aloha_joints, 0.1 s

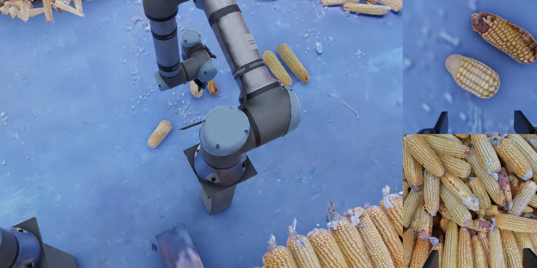R joints -73 -53 -112 -78 82 15, 368 -368 843, 46 -1 -89, 0 -100 1, 87. L joints 90 -159 -112 1 90 58, -488 442 93, 0 0 -100, 86 52 0, 72. Camera 327 82 1410, -40 20 -90, 44 90 0
[1.563, -2.772, -1.960, 0.017, 1.571, 1.016, 0.82, -1.267, -0.925, -1.963, -1.367, 1.427, 0.261, 0.99]

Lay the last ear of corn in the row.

[1.568, -2.773, -1.962, 0.020, 1.572, 1.018, 0.81, -1.267, -0.925, -1.963, -1.367, 1.427, 0.261, 1.00]
